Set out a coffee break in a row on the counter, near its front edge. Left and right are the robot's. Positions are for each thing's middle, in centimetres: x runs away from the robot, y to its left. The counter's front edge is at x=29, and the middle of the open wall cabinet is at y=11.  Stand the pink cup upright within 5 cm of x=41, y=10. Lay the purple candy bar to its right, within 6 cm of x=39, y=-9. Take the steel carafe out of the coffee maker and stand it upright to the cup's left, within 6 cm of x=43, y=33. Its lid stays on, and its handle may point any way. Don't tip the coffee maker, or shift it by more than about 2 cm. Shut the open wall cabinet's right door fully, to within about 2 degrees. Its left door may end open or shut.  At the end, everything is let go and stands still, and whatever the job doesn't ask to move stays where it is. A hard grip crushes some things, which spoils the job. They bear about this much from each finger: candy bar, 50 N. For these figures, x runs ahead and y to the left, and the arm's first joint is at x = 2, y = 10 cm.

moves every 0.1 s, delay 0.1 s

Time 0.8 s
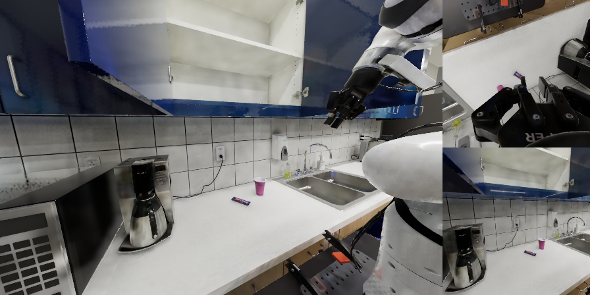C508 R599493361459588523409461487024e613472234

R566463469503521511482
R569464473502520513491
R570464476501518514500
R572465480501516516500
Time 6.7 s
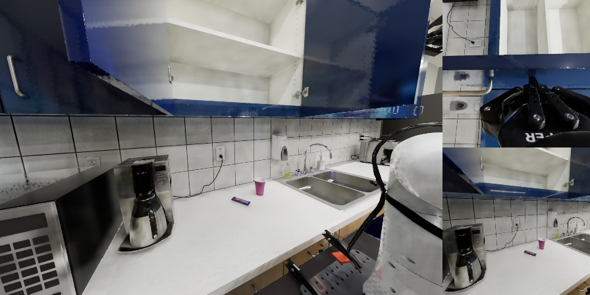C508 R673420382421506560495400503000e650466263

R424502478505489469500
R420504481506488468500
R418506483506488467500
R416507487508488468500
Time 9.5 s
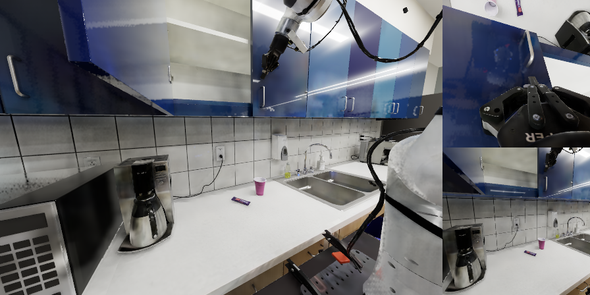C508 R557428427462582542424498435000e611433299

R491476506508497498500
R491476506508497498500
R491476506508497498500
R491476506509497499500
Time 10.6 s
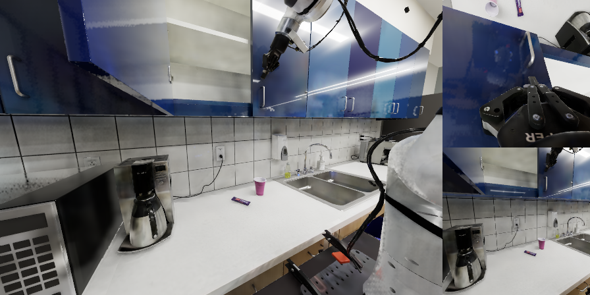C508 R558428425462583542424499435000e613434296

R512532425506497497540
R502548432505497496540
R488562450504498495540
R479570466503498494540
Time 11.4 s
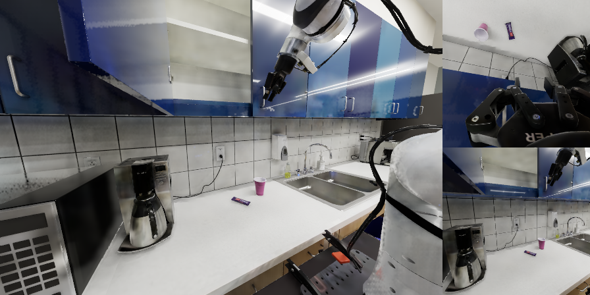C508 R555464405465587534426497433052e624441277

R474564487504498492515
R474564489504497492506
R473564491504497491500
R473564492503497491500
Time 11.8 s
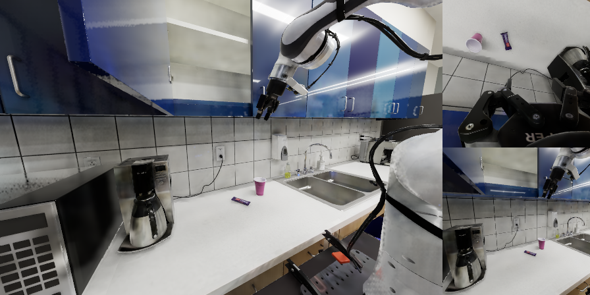C508 R548488404469590530426497432072e622440278

R472564494503497491500
R471563495503496491500
R469563497502496492500
R468563499502495492500
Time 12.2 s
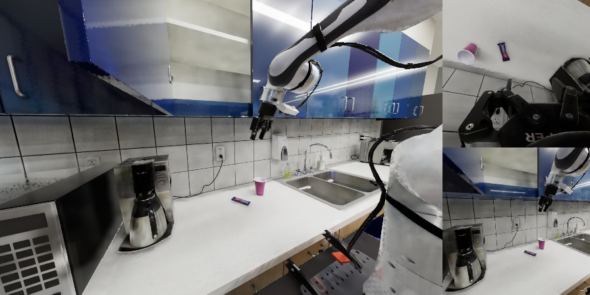C508 R541511403475593525426498432072e617437284

R466563501501495492500
R465564502501494492500
R464564505500494492500
R463564508499493492500
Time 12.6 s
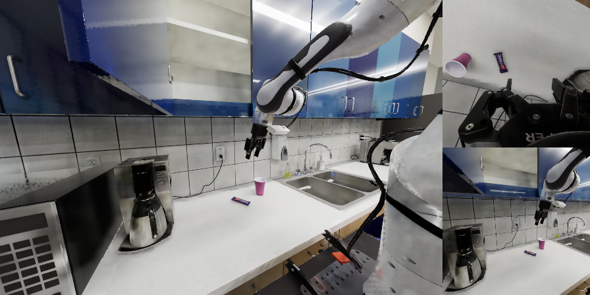C508 R536535404481596520427500432072e607433296

R462564512498493492500
R460563516498493492500
R459562522497493492500
R457562527496493492500
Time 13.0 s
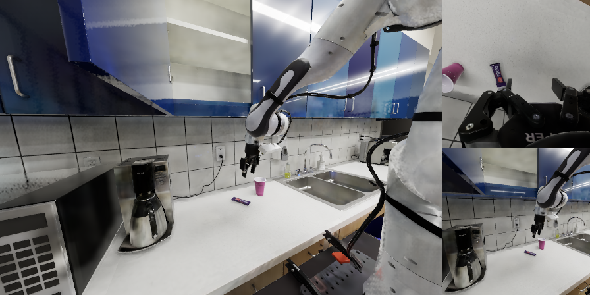C508 R532558407489599513428502431072e592433313

R458559535494492492500
R459557542493492492500
R463552551492491491500
R467548557490490490500
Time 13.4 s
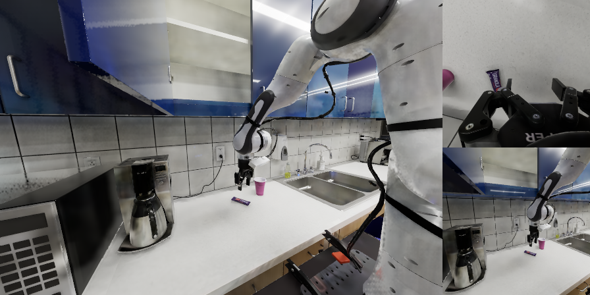C508 R529579416499600505428503431072e576441333

R471542563490490490500
R471538566489490490500
R471531560490490492500
R470525555491491493500
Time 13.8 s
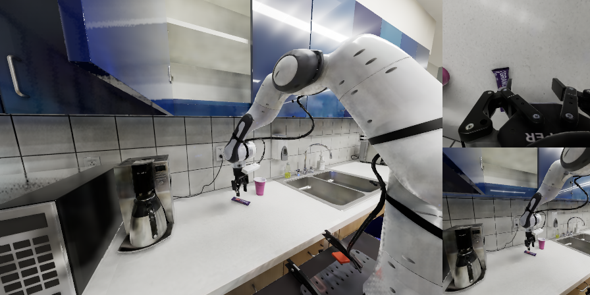C508 R529596432511599492430502428072e563458352

R470514542494491495500
R470504532497492497500
R471493520499492499500
R473485512500493501500
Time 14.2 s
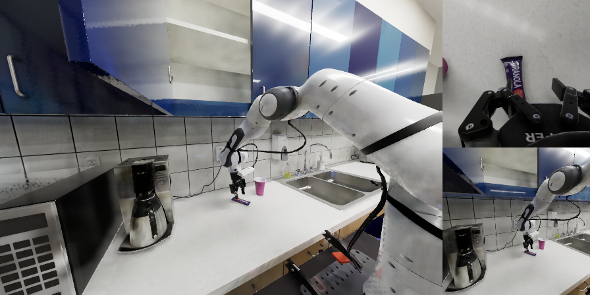C508 R528607443518597484432501427072e558474363

R475479508501493501500
R477477505501494502500
R478477503501494502500
R478478502501494502500
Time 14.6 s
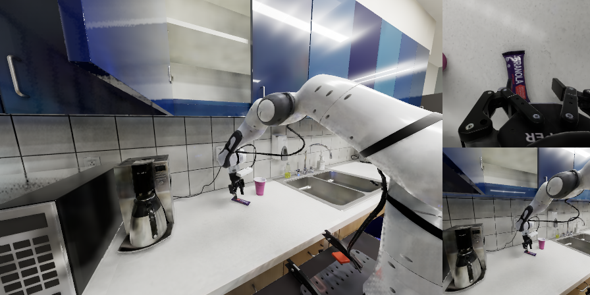C508 R527607445519597484432501426072e557477364

R480481500501494501500
R486485498501496501500
R494490497
R500495497
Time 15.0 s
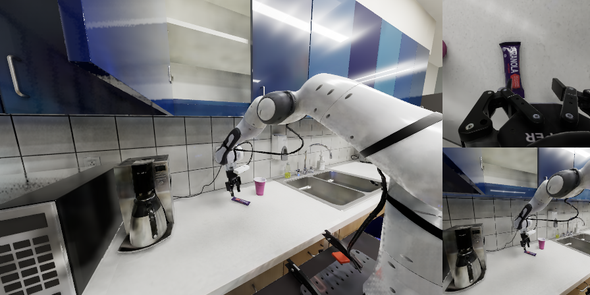C508 R521603446517597486436500423072e557477364

R504499498
R504502497
R504502497
R503501498
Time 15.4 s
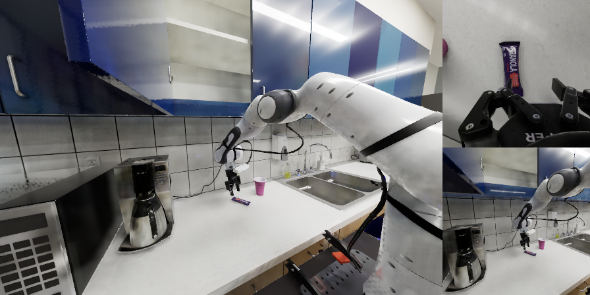C508 R521602446518597486436501423072e557476363

hold
hold
hold
R498500502
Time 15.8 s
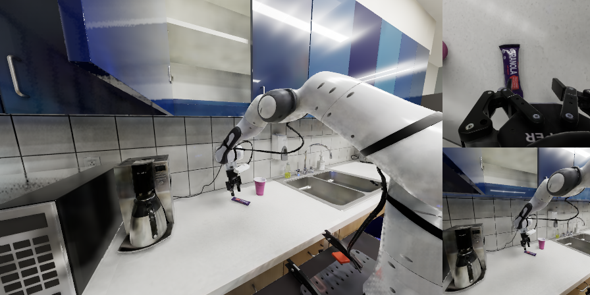C508 R522602445518597485436500423072e557475363

R498501502
R498502501
R499502501
hold
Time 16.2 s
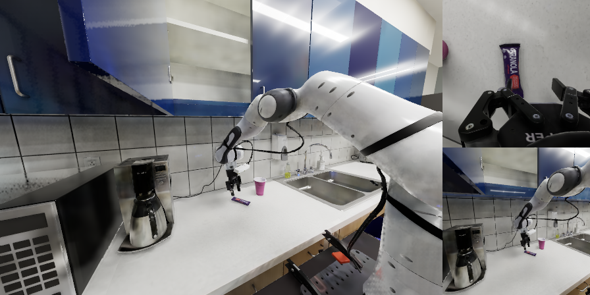C508 R522602445518597486436501423072e557475363

hold
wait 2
R506505514500497500500
R514509528500495500500
R519523528500495500500
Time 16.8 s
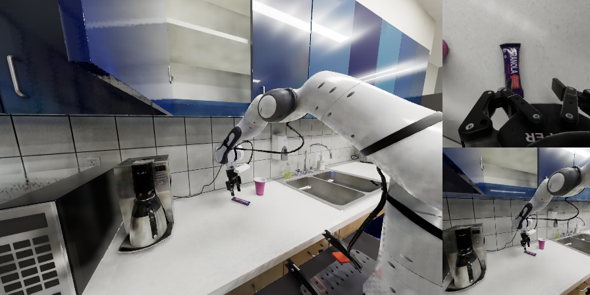C508 R523602446518597486437501422072e558476364

R521537523500496499500
R517544513500497499500
R511544505
R505535502
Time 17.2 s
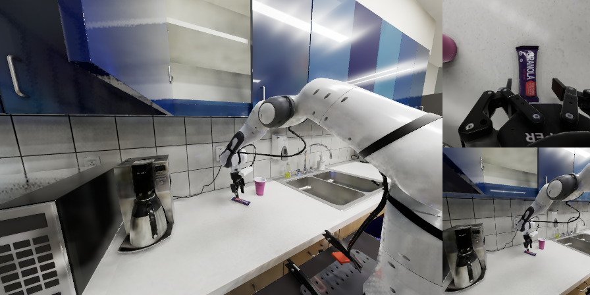C508 R530610451518597487439501420072e559480367

R502526501
R501515502
R501509503
R501505503
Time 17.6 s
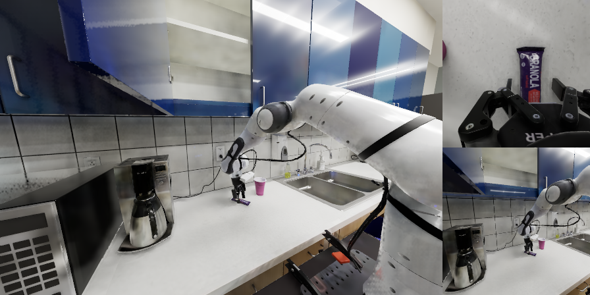C508 R531618450519597487440501420072e559484369

R501504503
R501504503500499500494
R501505503500499500494
R501505503500499500490
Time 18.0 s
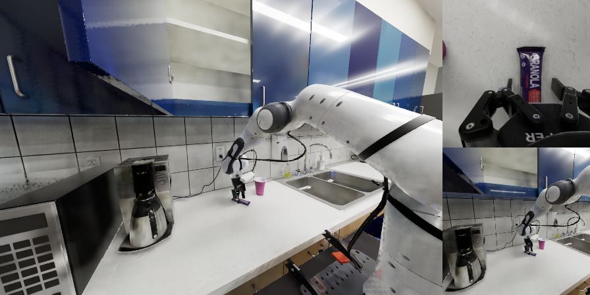C508 R531618450519597487440501420068e559484369

R500505503500500500494
R500504503500500500460
R499502503500500500460
R498500503500500500460
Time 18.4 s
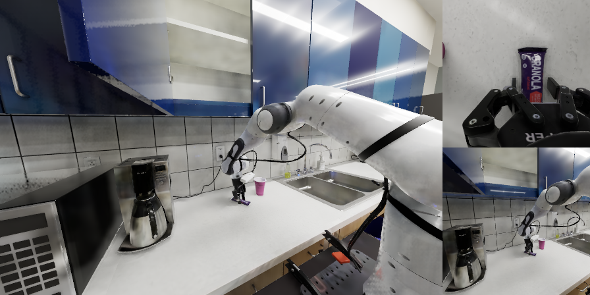C508 R532619450519597487440501420053e559485369

R498500503500500500460
R499500502500500500462
R500500500499500500463
R500500499499500500463
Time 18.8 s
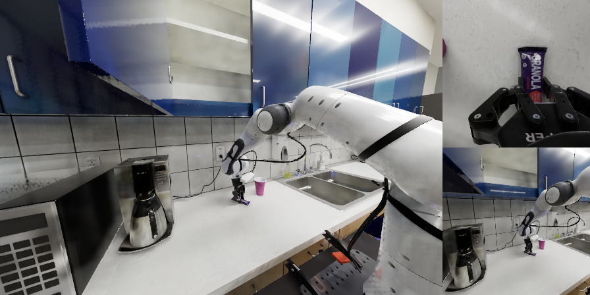C508 R531619451518598488441501420038e559486369

R500500498499500500463
R501500498
R501500498
R501500498
R500500498
R500486498
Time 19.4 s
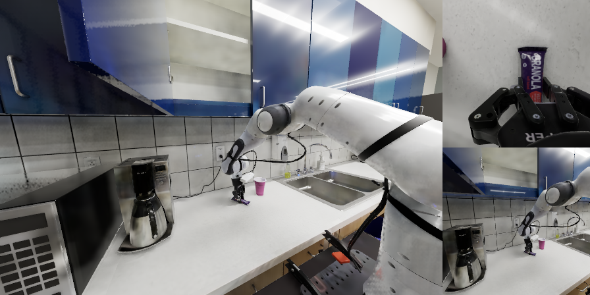C508 R531619451518597487441501419038e559486369

R500473499
R500467499
R500463499
R501470497
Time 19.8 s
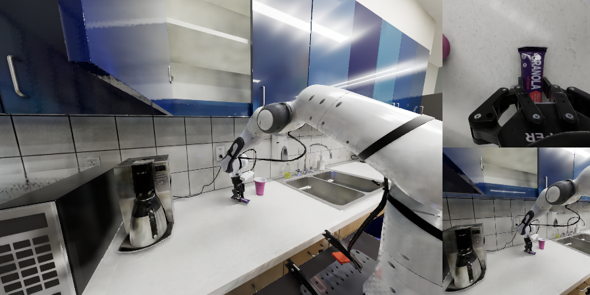C508 R531615451518597487441500420038e559484369

R503480496
R504488494
R504493493
R504494493
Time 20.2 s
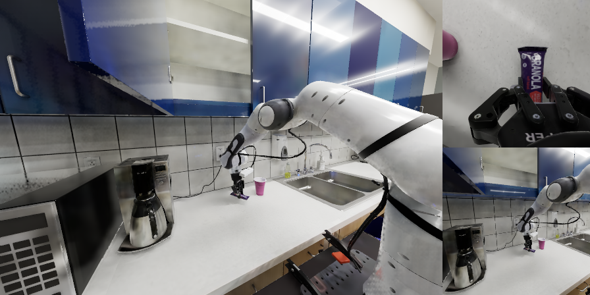C508 R530611452518597487441500420038e560482368

R504493494
R503493495
R502493496
R502495498
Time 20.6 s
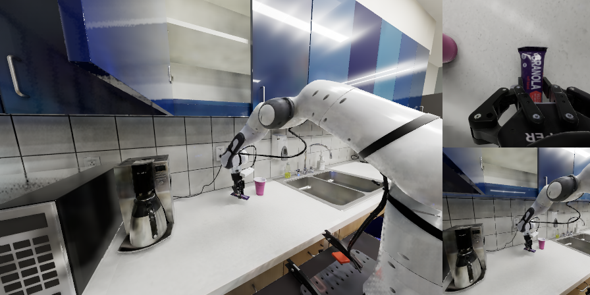C508 R531610451518597486440500420038e560481368

R501498499
hold
R499502501
R499503502
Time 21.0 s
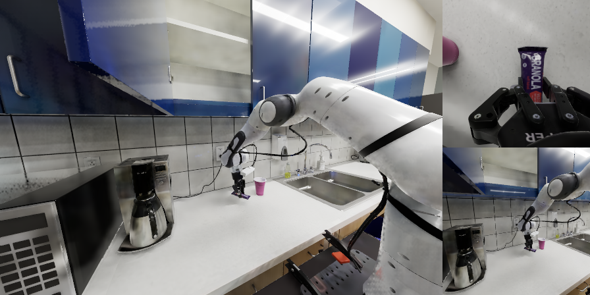C508 R532608450518597486441500420038e560479367

R499502503
R499502504
R500502503
R500502503
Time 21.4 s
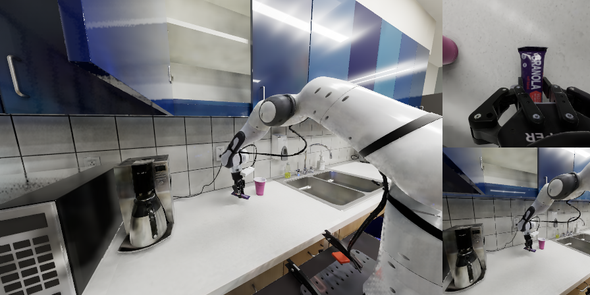C508 R531609450518597487441500419038e560479367

R500502502
R500502502
R500502502
R500502502
R500502502
R499501501
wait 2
R499500502
hold
R517501485500504500490
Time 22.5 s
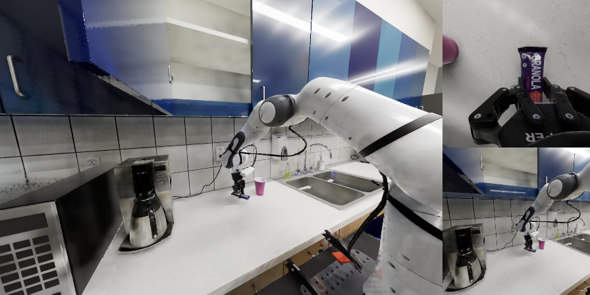C508 R531609450518597487441500419038e560479367

R534501468500509500490
R549501452500512500490
R557496439499515501490
R560491433499516502490
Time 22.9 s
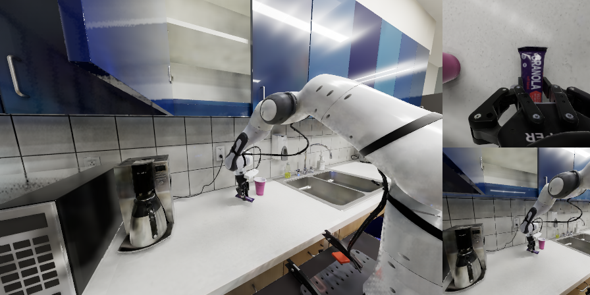C508 R540612446520597487436503423038e562475366

R560487430499517502490
R562487431499517503490
R563487433499517503490
R565489438499517503490
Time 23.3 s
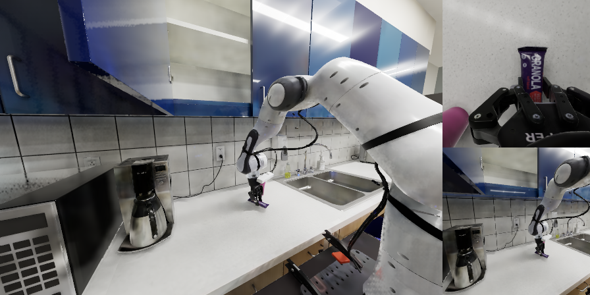C508 R559613431518597484426503433038e567465361

R566490442500517503490
R566490448500517503490
R566491452500516503490
R566491456500516503490
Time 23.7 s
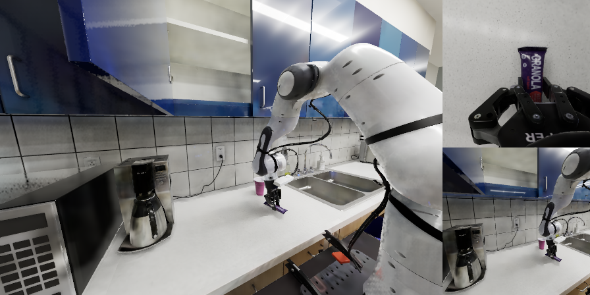C508 R580612418516597481416503445038e575457358

R566492459500515504490
R558496464500513504490
R549501468500511504490
R528506475501507504490
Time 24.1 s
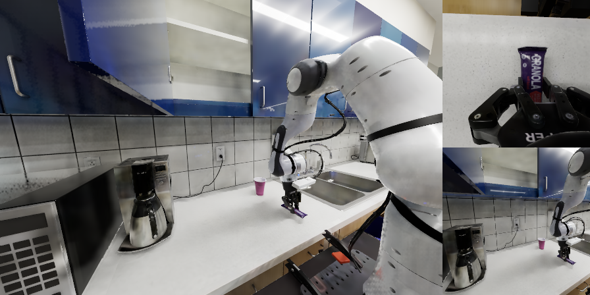C508 R602612410513597479409503458038e583454357

R511511481501504503490
R499513486500502503490
R493514489
R492512491
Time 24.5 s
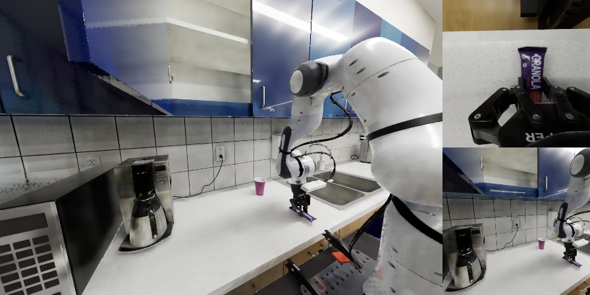C508 R609615406512597479407503463038e587454358

R493509492
R494506494
R495504495
R494503495500500503490
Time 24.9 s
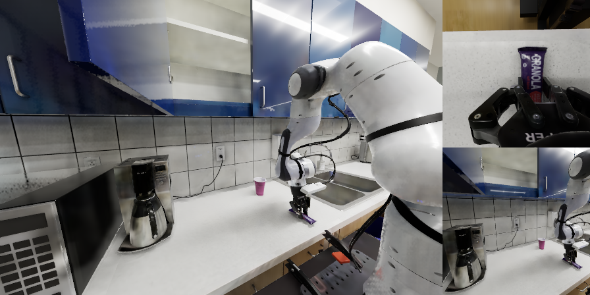C508 R608617405512597479407503462038e586455359

R494502495500500503490
R494502495500501503535
R494503495500501503535
R496502495500500502535
